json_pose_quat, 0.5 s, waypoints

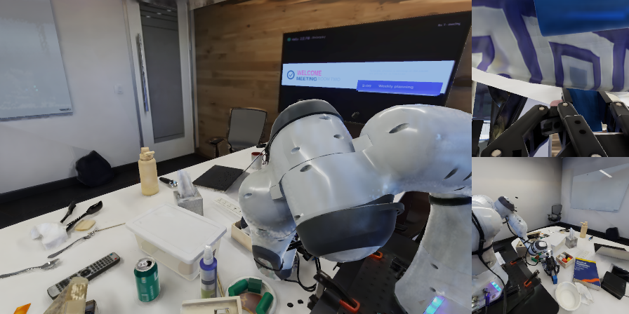R 325 -148 29, -37 -69 -62, 87 -49 3, 30. Camera 86 558 647, 63 -70 -34, -74 -67 3
{"arm": {"position": [0.325, -0.148, 0.029], "rotation": [0.233, 0.781, 0.448, -0.369], "gripper": 0.030}}

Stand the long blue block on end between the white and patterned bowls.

{"arm": {"position": [0.325, -0.146, 0.030], "rotation": [0.231, 0.780, 0.450, -0.368], "gripper": 0.058}}
